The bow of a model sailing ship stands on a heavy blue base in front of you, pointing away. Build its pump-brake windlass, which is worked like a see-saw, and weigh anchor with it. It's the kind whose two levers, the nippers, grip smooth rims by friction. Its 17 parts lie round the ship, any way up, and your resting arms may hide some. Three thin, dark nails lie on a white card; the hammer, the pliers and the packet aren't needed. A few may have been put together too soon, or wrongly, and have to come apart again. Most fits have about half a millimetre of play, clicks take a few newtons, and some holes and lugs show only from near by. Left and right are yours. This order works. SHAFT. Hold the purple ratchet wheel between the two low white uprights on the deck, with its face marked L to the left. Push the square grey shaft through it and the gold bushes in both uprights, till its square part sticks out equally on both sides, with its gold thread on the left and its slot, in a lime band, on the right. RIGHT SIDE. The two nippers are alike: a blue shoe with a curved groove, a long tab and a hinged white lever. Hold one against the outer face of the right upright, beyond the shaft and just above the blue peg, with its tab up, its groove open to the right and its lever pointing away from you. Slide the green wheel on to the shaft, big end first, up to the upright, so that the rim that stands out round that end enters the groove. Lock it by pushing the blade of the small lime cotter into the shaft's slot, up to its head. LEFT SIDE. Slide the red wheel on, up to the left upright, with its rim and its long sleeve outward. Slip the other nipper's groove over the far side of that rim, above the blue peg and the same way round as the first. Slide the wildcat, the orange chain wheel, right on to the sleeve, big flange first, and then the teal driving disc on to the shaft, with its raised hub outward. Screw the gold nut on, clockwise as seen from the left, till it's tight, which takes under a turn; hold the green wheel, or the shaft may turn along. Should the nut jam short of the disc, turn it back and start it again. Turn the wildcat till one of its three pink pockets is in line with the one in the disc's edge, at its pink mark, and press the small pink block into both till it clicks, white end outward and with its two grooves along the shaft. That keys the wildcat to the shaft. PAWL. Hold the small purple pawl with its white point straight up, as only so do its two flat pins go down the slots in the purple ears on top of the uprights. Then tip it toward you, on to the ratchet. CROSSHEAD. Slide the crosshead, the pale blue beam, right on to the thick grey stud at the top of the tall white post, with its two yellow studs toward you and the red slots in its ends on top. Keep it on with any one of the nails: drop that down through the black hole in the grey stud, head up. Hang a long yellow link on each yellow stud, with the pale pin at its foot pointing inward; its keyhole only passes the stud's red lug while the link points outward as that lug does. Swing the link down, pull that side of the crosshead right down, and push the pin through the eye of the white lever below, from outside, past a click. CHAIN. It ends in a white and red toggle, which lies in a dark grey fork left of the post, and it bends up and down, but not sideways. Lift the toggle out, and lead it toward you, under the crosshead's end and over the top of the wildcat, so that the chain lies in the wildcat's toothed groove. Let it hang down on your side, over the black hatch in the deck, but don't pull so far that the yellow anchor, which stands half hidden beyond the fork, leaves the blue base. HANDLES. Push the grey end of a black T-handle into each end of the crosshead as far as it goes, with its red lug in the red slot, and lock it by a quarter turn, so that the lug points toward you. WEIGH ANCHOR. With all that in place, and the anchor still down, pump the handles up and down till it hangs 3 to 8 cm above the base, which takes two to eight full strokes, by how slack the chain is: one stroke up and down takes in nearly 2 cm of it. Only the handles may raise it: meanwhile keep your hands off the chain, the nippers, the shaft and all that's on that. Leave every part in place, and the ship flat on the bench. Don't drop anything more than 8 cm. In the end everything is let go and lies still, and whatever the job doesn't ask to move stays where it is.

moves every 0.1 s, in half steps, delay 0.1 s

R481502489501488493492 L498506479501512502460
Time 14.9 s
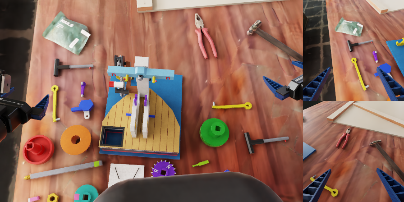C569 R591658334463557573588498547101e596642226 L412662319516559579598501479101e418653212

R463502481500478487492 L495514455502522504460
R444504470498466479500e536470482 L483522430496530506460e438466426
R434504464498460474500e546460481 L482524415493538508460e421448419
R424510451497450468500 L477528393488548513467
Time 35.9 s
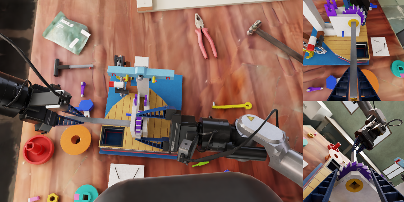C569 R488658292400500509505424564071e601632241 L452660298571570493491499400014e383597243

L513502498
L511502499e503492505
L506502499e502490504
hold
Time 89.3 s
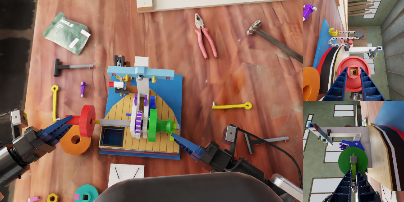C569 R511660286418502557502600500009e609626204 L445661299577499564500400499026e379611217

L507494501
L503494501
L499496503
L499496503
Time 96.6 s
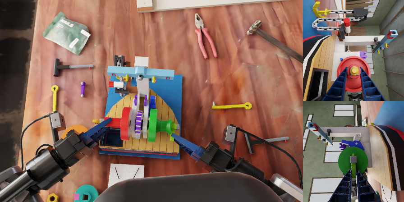C569 R511660286418502557502600500008e609626204 L472660297577497564498400498026e383622214

L506500499
L504500498
hold
hold
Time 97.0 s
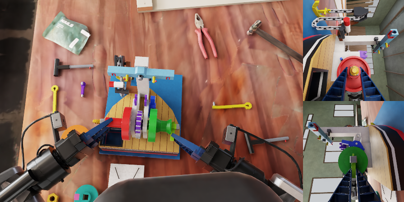C569 R511660286418502557502600500008e609626204 L473660297577497564498400498026e384623214

hold
R500500500500500500514 L502502499501500502514
R500500500500500500513 L502500499500500500513
R500500500500500500510 L500500500500500500509
hold
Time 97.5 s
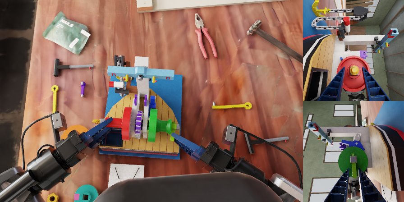C569 R511660286418502557502600500020e609626204 L473660297577497564498400498038e384622213

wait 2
R519500488 L481502485
R537500475 L462502470
R540490486512492489500 L435506473
R533480503526484480500 L416506484
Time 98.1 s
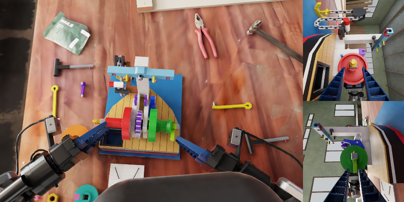C569 R515659283417502556503600502020e611622203 L468660293577497564498400497038e382619212

R518468527540476473510 L417516504502496526492
R507462541547472469510 L424522518504492552492
R504452552552468465505 L448526540505490567500
R503450555555466463500 L470536556504490574500e493468486
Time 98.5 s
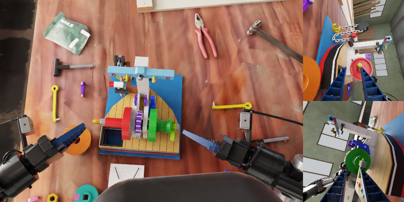C569 R519653288409505541520593531029e616614214 L451664295572515567524403496031e377607210

R501448555559464461500 L483534563504496574500e500496500
R501448555557466462500 L481532568505500576500
R504446556557466462500e497458573 L483530569504502574500
R504448556557464462500 L485526568506504573500
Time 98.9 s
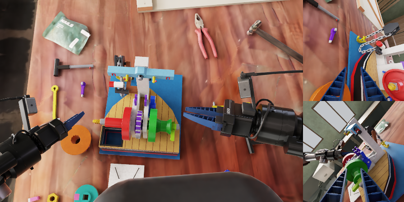C569 R519644299404519522529565570029e618604232 L446674308551551570573432497031e377605213

R503446559558466464500 L488526560505504567500
R502448557554468466500 L491522554504504561500e524532578
R501452551549470468500 L494522546504504552500e527532571
R501454547545472473500 L494520541503504546500
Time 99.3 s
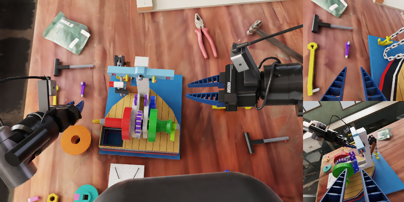C569 R520635309408538509520525595029e616598245 L441680319522567570596474494031e381612226

R481462537534478478500 L493526530501500538500
R463470532528484484500 L496524527503500532500
R450482516514490493500 L500516513500502518500
R447490507 L504504503
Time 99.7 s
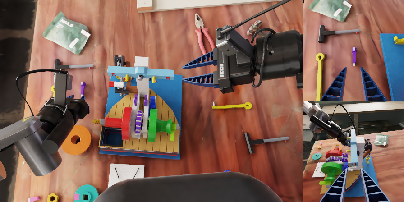C569 R515629317414550507508501600029e610596256 L440686326505570571600501493031e387618236

R467498501
R488498499
hold
hold
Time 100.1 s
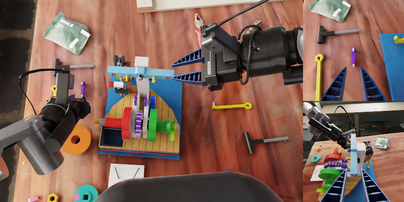C569 R510628317414550506507501600029e608596259 L440685326505570571600501493031e387619237

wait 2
R489506501502502499500
R477512503
R481508498
R486508498
R485510501
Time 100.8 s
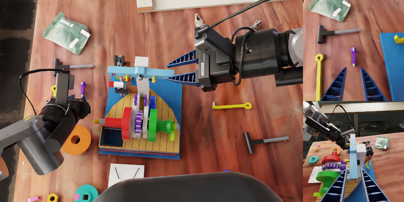C569 R507630317414550508509500600029e607597260 L440686326504570571600501493031e387619237

R486508498
R488504499
R489506501
R488506499
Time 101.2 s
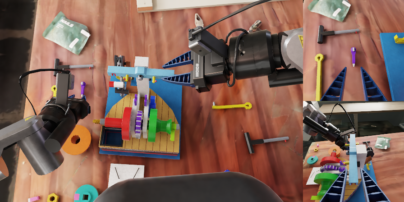C569 R505632318414550508509500600029e606598261 L440686326504570571600501493031e387619237

R489506501
R489504501
R488506499
R493504499
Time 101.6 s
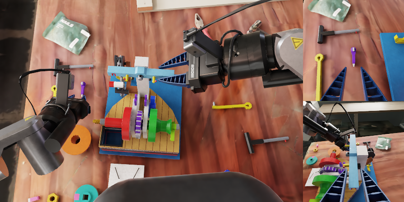C569 R503633318414550508509500600029e605599262 L440686326504570571600501493031e387619237

R496502497
hold
R500500500500500500477
R500500500500500500477
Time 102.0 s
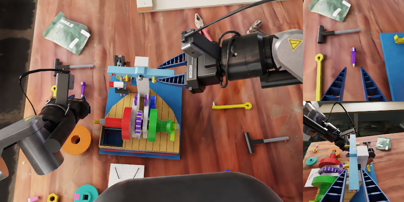C569 R502633318414550507508500600024e605599262 L440686326504570571600501493031e387619237

R500500500500500500488
R500500500500500500489
R500500500500500500489
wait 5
R499500494
R499500485
R497500477
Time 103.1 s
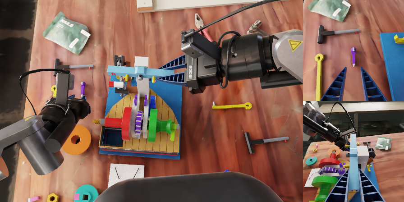C569 R502633317414550508509499600018e605599262 L440686326504570571600501493031e387619237

R497500477
R497500477
R498500474
R498500474
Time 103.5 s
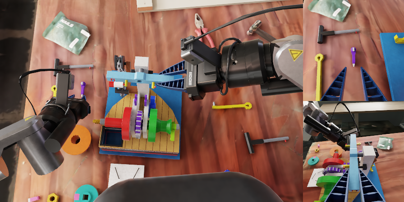C569 R502633312414550508509499600018e608598259 L440686326504570571600501493031e387619237

R497500477
R511498461
R527498448
R550498461
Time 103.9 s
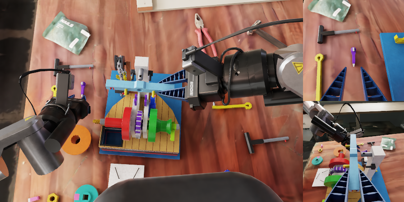C569 R502633306414550507508499600018e610596256 L440686326504570571600501493031e387619237

R567498482
R553500493
R554502495
R561498492
